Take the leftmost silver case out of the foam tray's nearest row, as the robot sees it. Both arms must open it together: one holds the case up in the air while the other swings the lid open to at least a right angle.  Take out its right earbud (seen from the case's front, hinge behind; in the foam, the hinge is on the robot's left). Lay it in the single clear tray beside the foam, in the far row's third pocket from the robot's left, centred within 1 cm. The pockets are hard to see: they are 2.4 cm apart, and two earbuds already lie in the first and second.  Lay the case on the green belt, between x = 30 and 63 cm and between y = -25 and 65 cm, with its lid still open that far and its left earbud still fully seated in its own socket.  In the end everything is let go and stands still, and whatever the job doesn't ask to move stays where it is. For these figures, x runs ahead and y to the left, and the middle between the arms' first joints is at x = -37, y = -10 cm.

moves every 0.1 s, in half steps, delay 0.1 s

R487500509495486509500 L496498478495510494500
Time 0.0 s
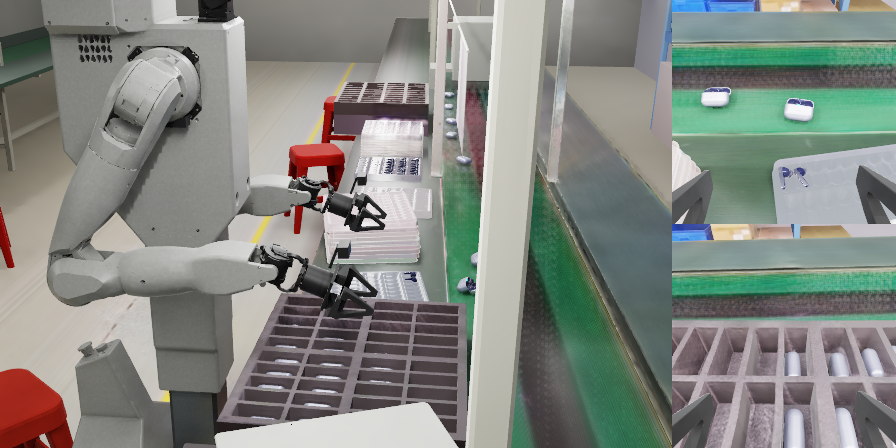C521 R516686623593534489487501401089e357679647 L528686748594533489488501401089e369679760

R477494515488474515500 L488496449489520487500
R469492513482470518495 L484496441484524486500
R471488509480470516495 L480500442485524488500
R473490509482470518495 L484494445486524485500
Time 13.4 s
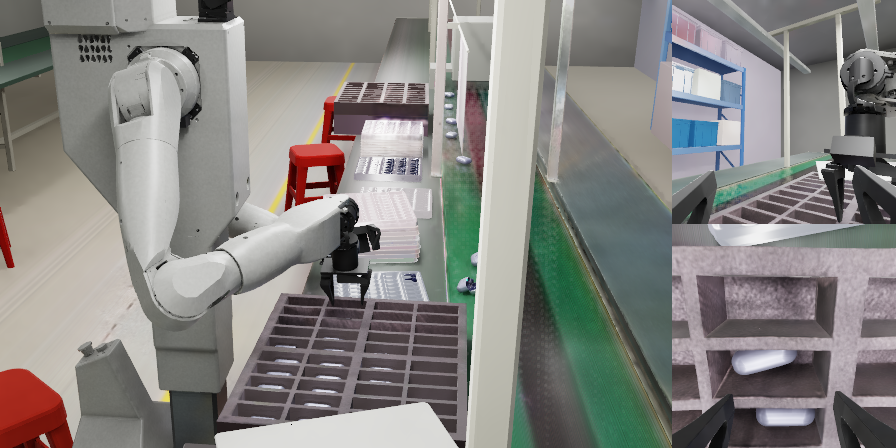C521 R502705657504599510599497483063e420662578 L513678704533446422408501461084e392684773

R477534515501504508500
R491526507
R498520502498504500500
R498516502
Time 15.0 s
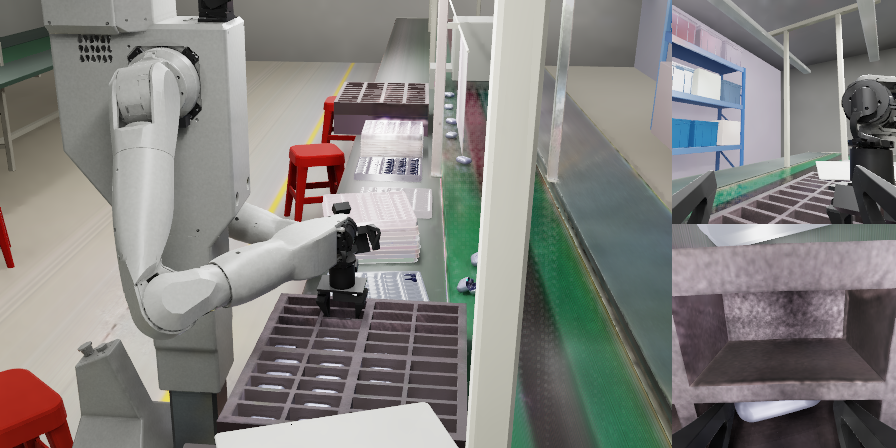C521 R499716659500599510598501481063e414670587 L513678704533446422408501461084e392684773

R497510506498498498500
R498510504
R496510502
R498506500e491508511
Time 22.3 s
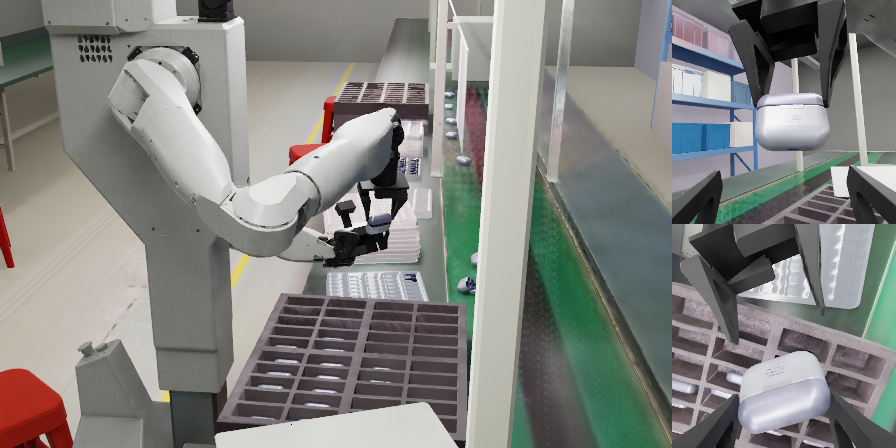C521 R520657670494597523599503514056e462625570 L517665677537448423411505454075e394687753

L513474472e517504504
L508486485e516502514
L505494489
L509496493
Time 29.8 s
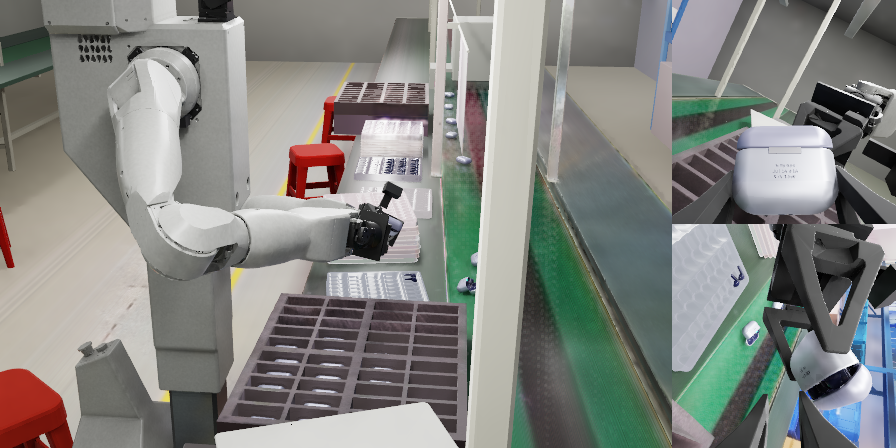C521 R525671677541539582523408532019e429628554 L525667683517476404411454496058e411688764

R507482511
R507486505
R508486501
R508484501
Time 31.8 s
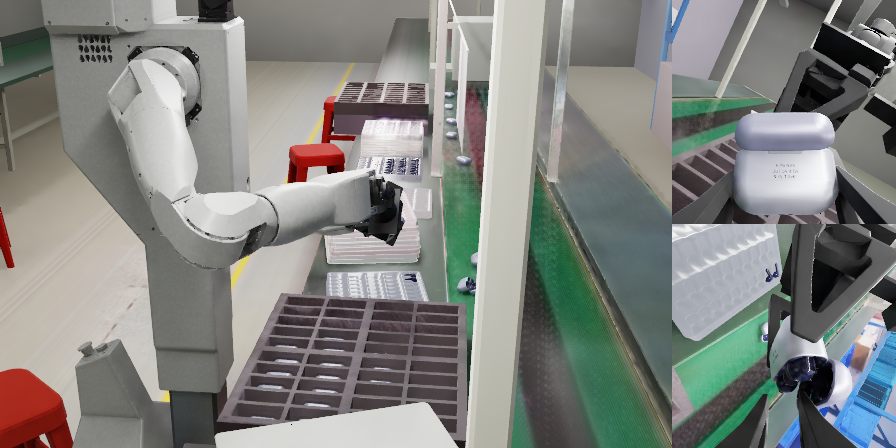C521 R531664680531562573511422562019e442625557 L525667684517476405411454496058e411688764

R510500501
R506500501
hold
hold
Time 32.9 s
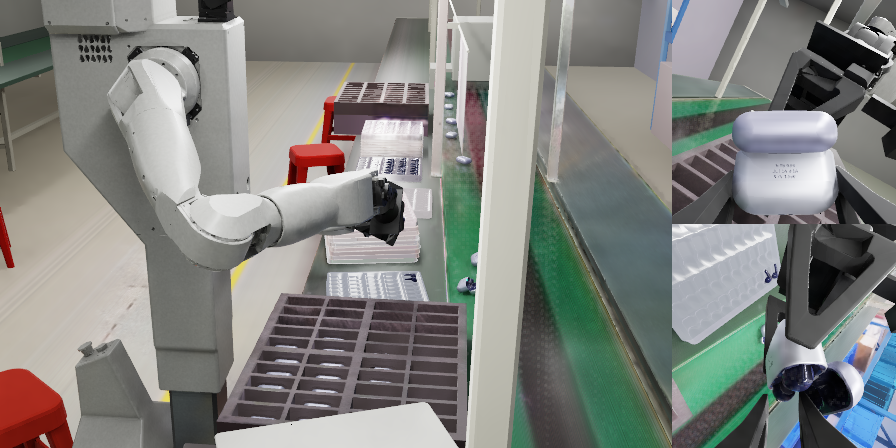C521 R531666681530563572513423562019e444627559 L525667684517476405411454496058e411688764

R500500504
R502498500
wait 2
R502502502
R505508506502502500500
R505510506
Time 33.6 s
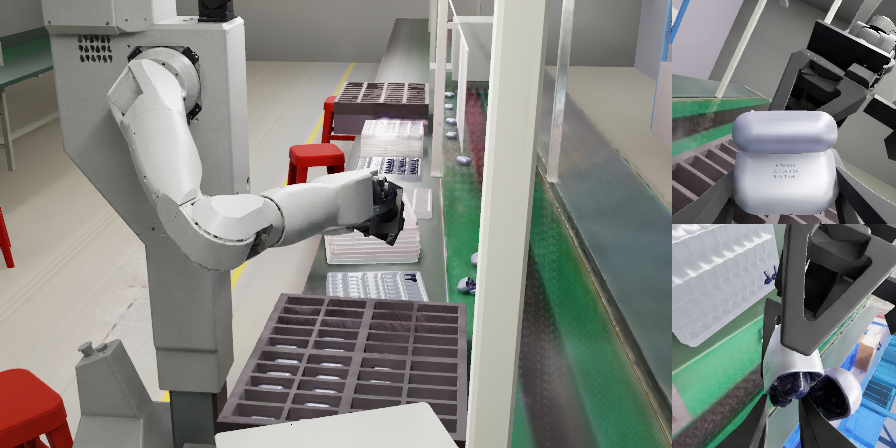C521 R531666682530563572514423562019e444627559 L525667684517476405411454496058e411688764

R502508502500502500495
R498504502500502500495
R498502502500500500494
R498502500500500500494
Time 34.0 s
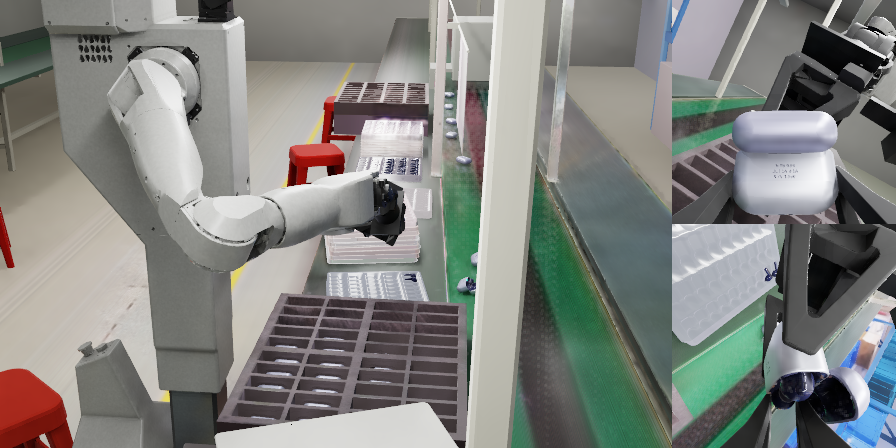C521 R532667682531563571515423562015e444628560 L525667684517476405411454496058e411688764

R498502500500500500495
R498502500500500500495
R500502500500500500507
hold
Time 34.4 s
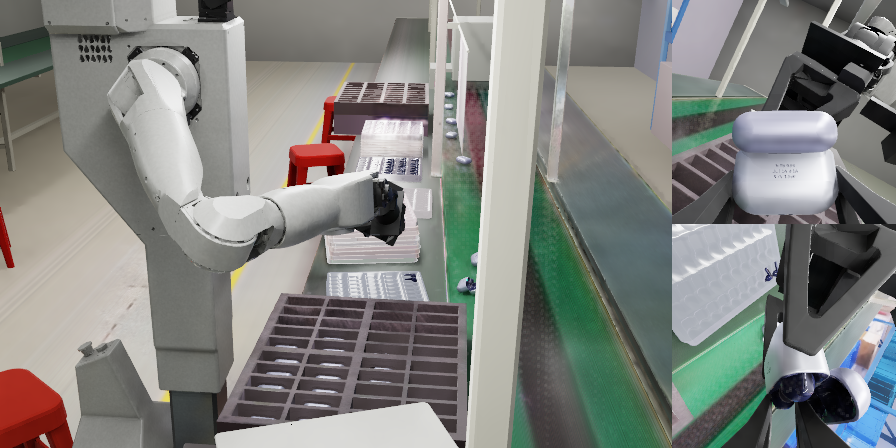C521 R532667682531563571515423562015e444628560 L525667684517476404411454496058e411688764

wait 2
R507488487
R515474474
R520464460
R528460447
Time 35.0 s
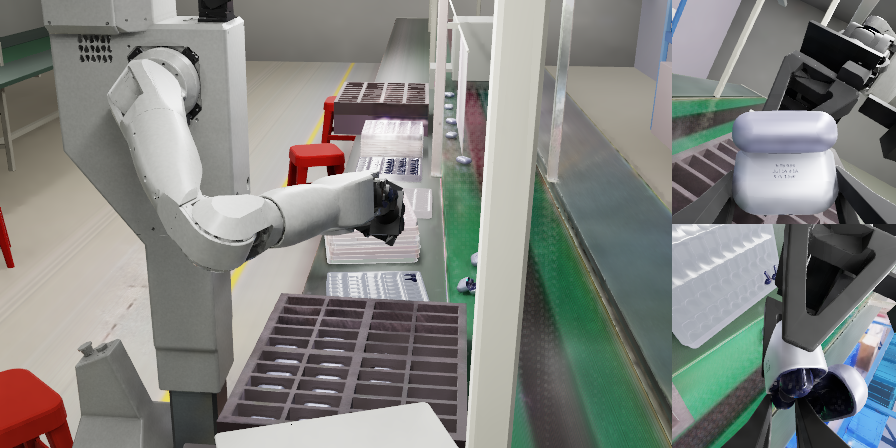C521 R532664680529562573515422561015e444627559 L525667683516475404411454497058e411688764

R529492473497500506500 L513500527506488497490
R523528510496498517500 L526498553513478494490
R517534530498496516500 L524496558513478493490
R516530536500496516500 L522496556511480493490
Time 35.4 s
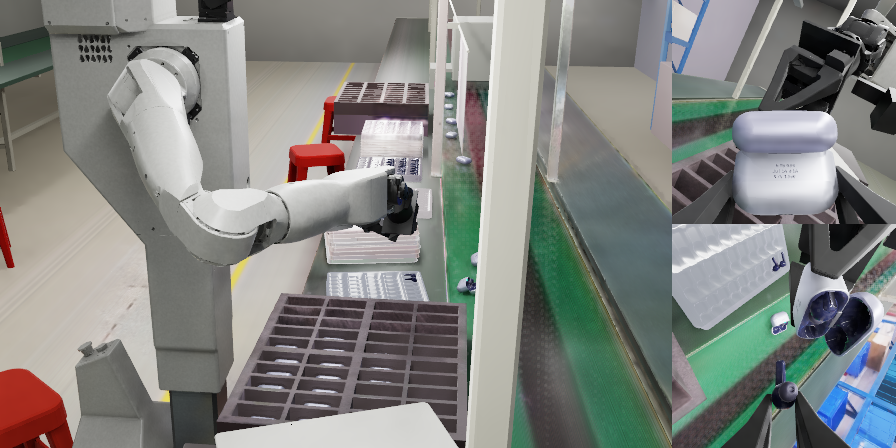C521 R538667678524566571521425563015e448626560 L529667692527481406411457483058e409687766

R523530530498496516500 L527494559511478493490
R526522521497498512500 L522494550510482495490
R527522525498498514500 L524492554511480495490
R525528525498498518500 L528492557513478493490
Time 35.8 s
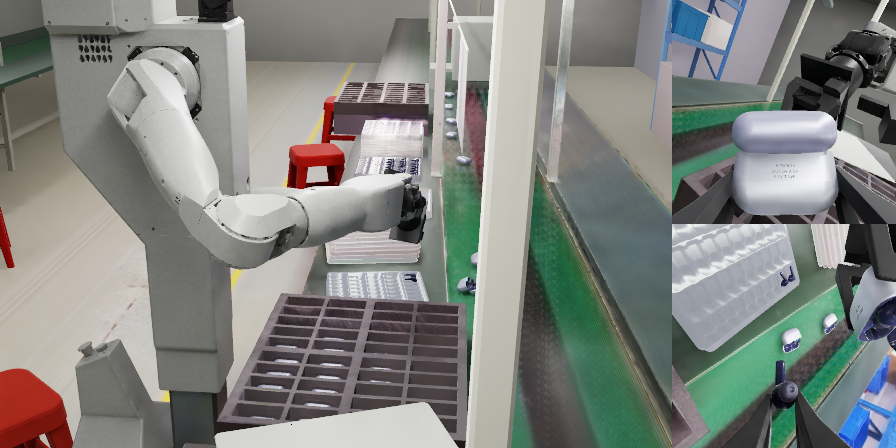C521 R540673682515570570528429565015e455630567 L535666702540487409414461468058e407687769

R523524526498498514500e534522538 L521490548509482493490
R523524528498496514500e533522541 L526494553511480493490
R521530530500496516500 L529494559513478493490
R521526528500498514500 L522492550510482495490
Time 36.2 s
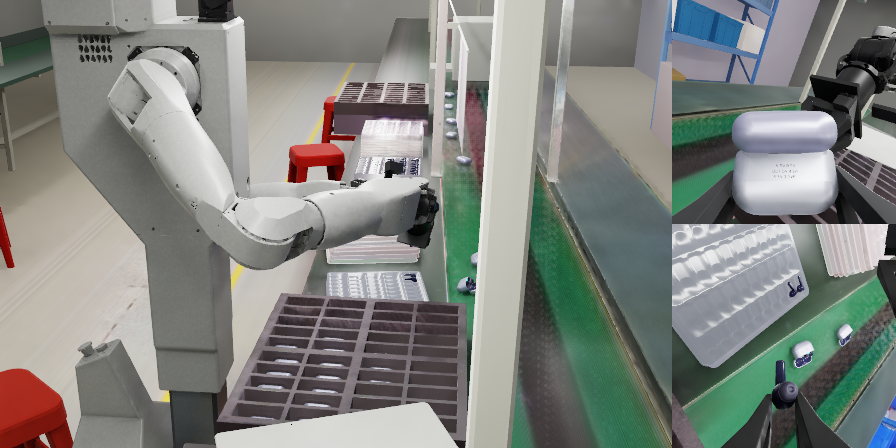C521 R545680687505572569535434566015e461633574 L541665713553492415418468452058e405687770

R508534533497498512500 L524490554510480495490
R503538542497500512500 L529490559511478493490
R500534538499500510500 L523492548511482493490
R499532542501498510500 L526490553511480493490
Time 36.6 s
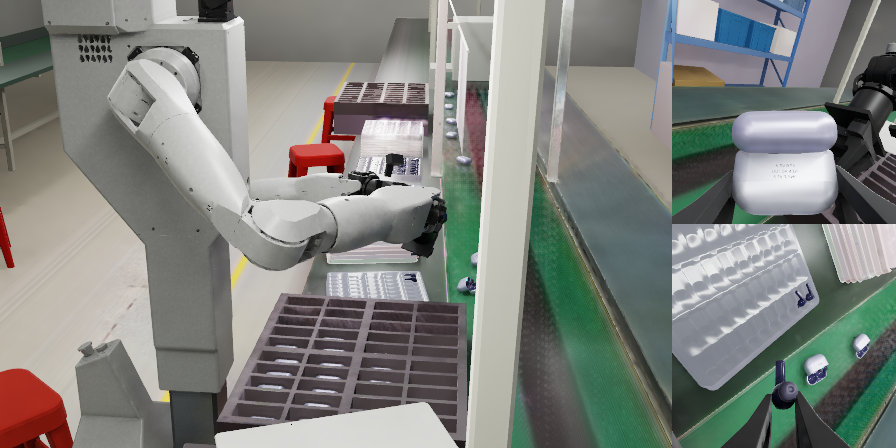C521 R545687694498573568540438568015e467637582 L546663725564495424425475438058e405686772

R501538542499498512500 L529488559511478493490
R502536534497500510500 L524490550509480493490
R497532543499498510500 L528488551511480493490
R499534542499498512500 L530484553511478493490
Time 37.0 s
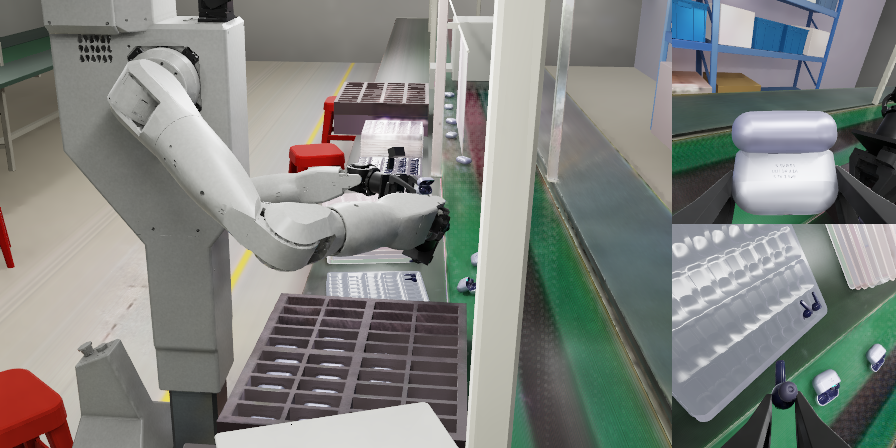C521 R544694701492574567544442569015e470640589 L552662735575498434434483426058e405686773

R500530538499498510500 L528482549509482493490
R498534540499498510500 L530484555509480493490
R499538542499498510500 L533492559511478493490
R502534536499498510500 L528496551510480495490
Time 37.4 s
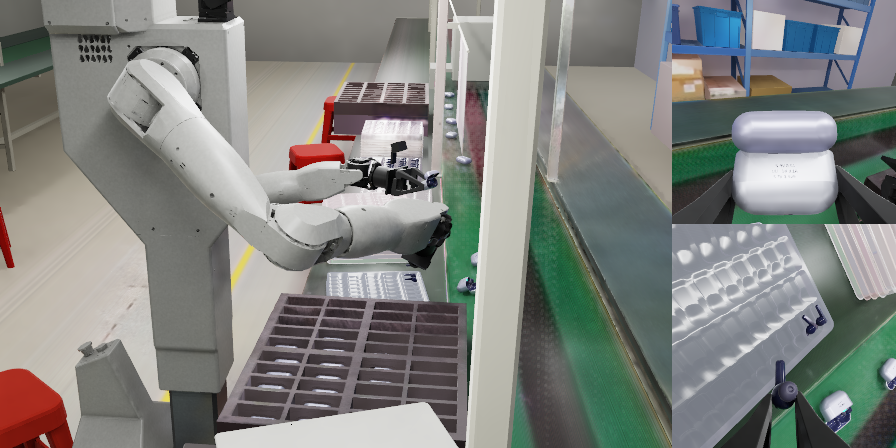C521 R545702708487574566548446569015e473643598 L557660747584500445446492417058e406686773

R498530540499496510500e510524551 L528492551510480495490
R500530538499498510500e509522549 L526494550510480495490
R498530538501500510500 L525492548509482493490
R499518526 L518492532506488495490
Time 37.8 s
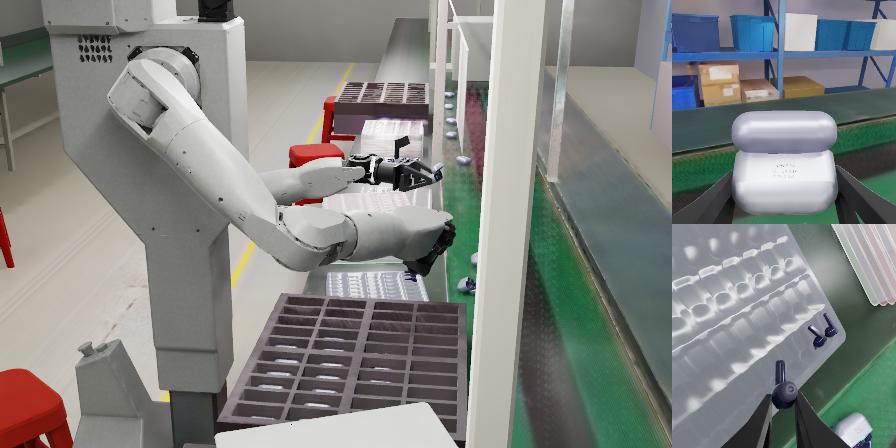C521 R544709715480573566551450570015e476647606 L562658757591500458458499409058e408686773

R502514520498498504500 L507498513
R502514518498498504500 L502498504
R504514516498500504500
R500508518500500504500
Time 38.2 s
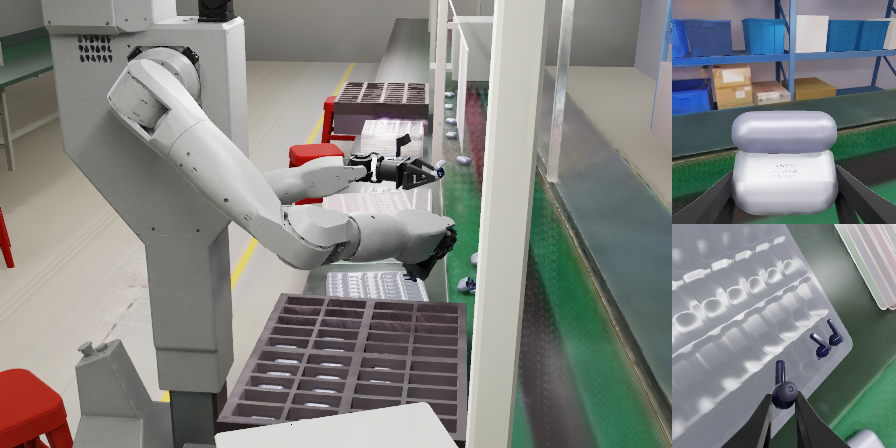C521 R544712719478573565552453571015e477648611 L563658758591499459459500409058e409686773

R502510514
R501512510500498504500
R499510510
R501508512500500504500
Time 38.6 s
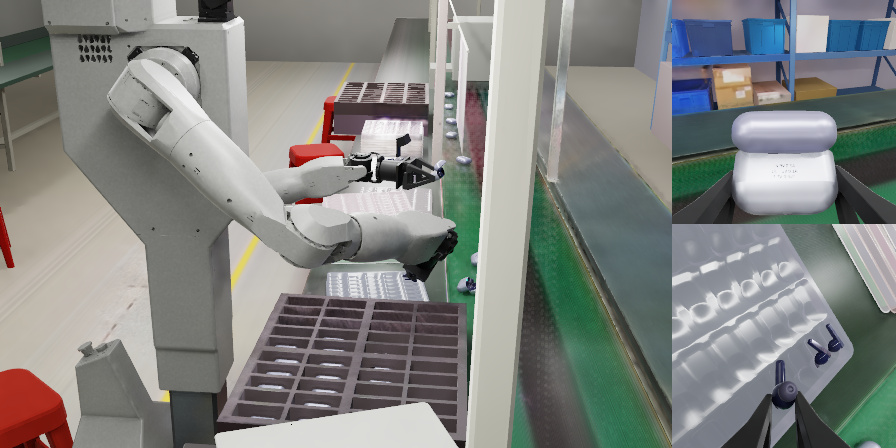C521 R544714721476572565553454571015e478649615 L563658758591499459459500409058e409686773

R501504510
R500502504
hold
hold
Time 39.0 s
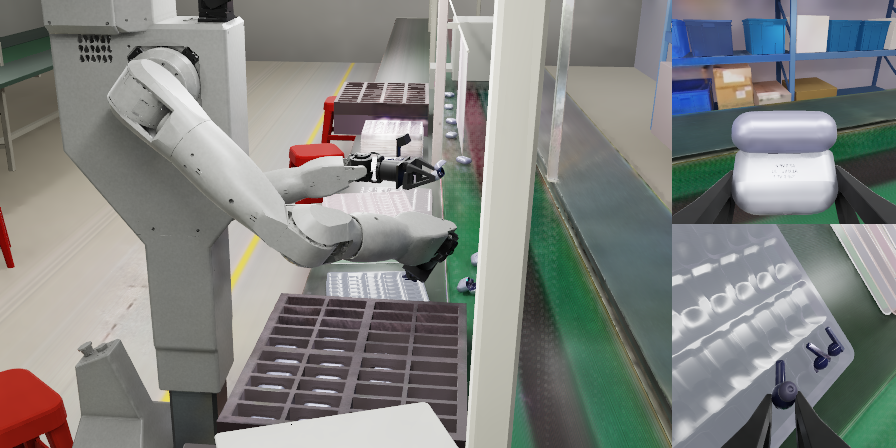C521 R544715722475572565553454571015e479648616 L563658759591499459459500409058e409686773

hold
Re517474492
Re534450484
R511492495e542436483
R524478495e547428487
R516486498e547426491
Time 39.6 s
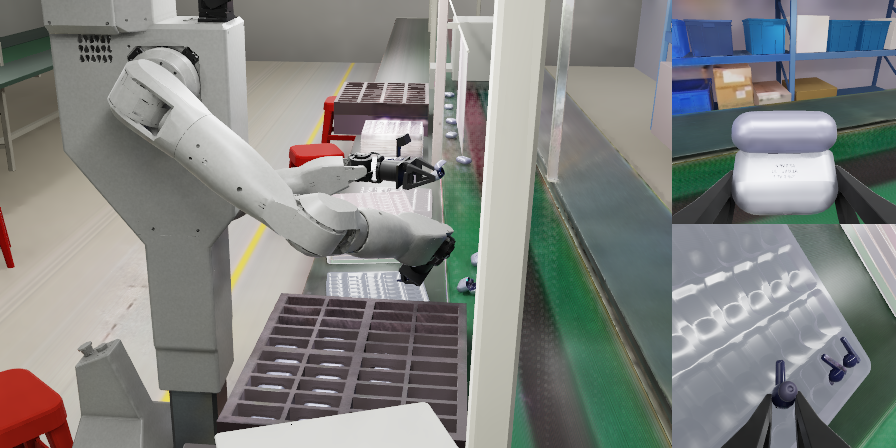C521 R543715723474572564553455572015e483642614 L563658759591499459459500409058e409686773

R504500496
R497506494
R492510499
R496508498
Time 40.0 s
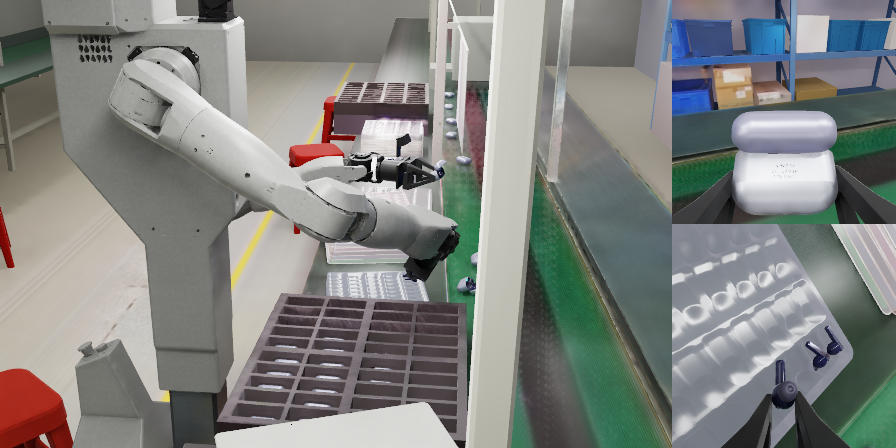C521 R543715722474572564553455572015e487636613 L563658759591499459459500409058e409686773

hold
R504496498
R504496500
hold
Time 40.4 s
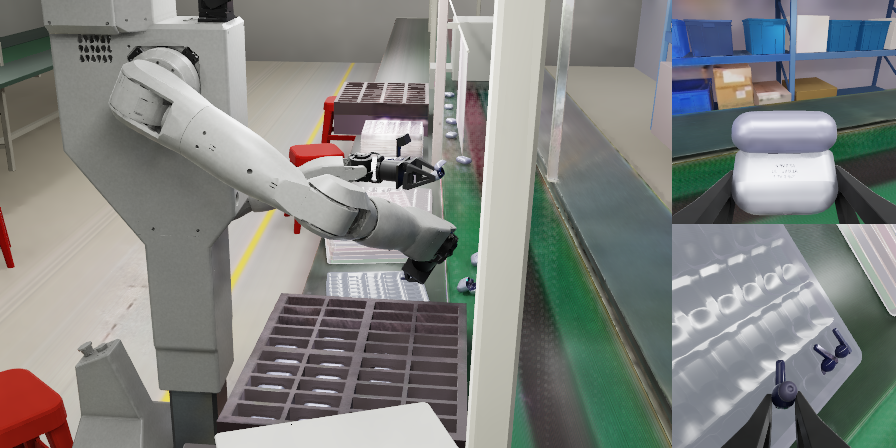C521 R543715722475572564553455572015e487635613 L563658759591499459459500409058e409686773

R496504500
R496504500
hold
hold
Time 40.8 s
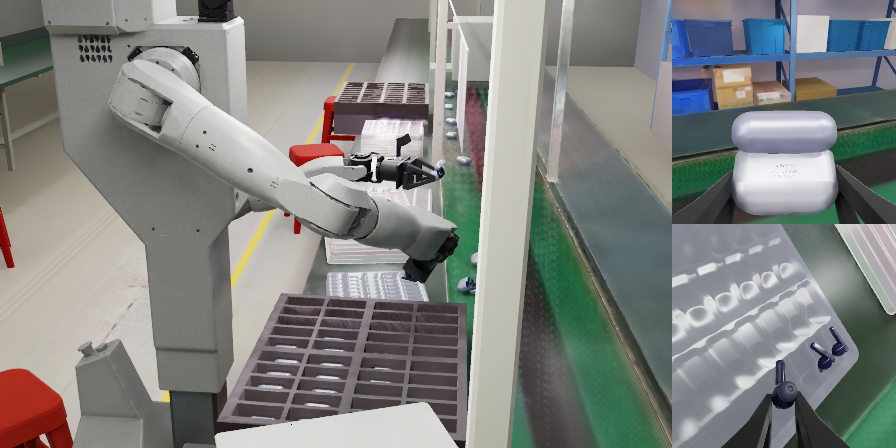C521 R543715722474572564553455572015e487635612 L563658759591499459459500409058e409686773

hold
R498500504503514506500
R497500508505530511500
R494504503506538513500e457548471
R492508497506536513500e450554469
R488514497508538515500
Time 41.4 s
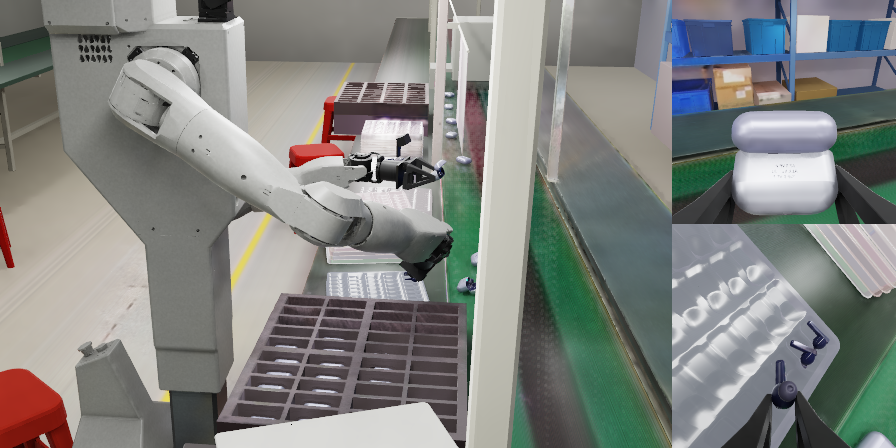C521 R545713724486567573571456555015e483639609 L563658759591499459459500409058e409686773

R485518496506536515500
R490510499506534513500
R498502500507536513500
R498500502507536513500
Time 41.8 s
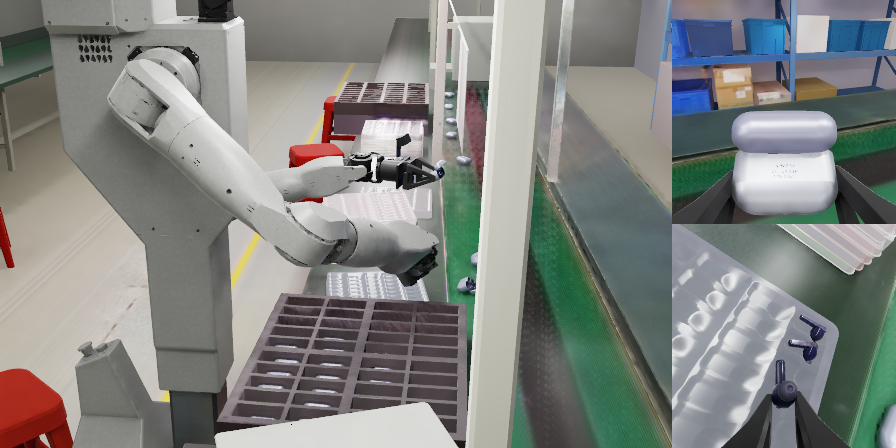C521 R543716725498563578587462532015e475646605 L563658759591499459459500409058e409686773

R496504500506536513500
R492508499506534513500
R490508501506534513500
R492508501506534513500
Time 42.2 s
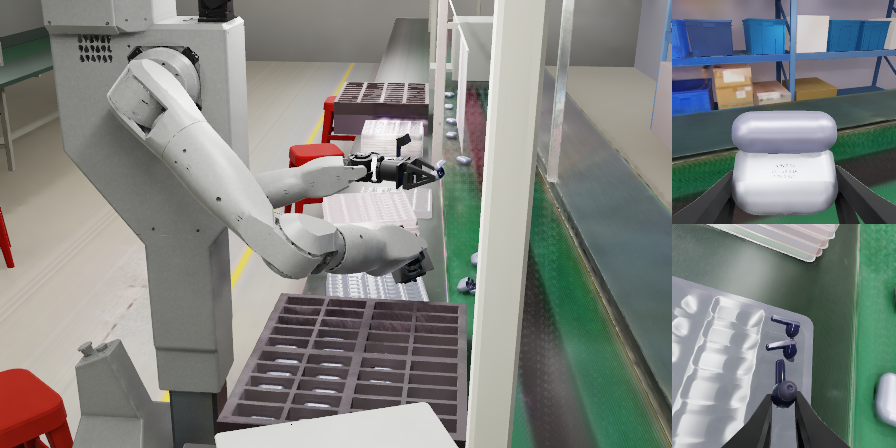C521 R544715726514560579595469507015e469651603 L563658759591499459459500409058e409686773

R492504503507536513500
R492504503507536513500
R488508501506534515500
R487508507506532515500
